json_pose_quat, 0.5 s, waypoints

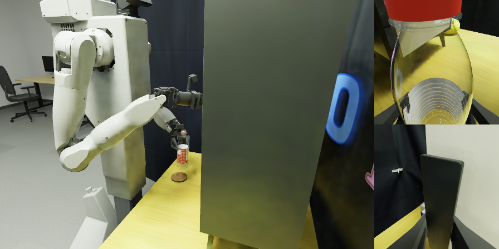R 445 46 515, 75 64 -16, 65 -76 1, 28. L 279 161 202, 59 -78 -22, -80 -60 0, 61. Camera 699 -896 758, -33 88 -34, 94 35 0
{"right": {"position": [0.445, 0.046, 0.515], "rotation": [0.222, -0.714, -0.265, -0.609], "gripper": 0.028}, "left": {"position": [0.279, 0.161, 0.202], "rotation": [0.278, 0.698, -0.348, 0.560], "gripper": 0.061}}

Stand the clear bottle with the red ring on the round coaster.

{"right": {"position": [0.481, 0.052, 0.514], "rotation": [0.190, -0.727, -0.227, -0.619], "gripper": 0.017}, "left": {"position": [0.265, 0.164, 0.182], "rotation": [0.281, 0.693, -0.355, 0.562], "gripper": 0.057}}
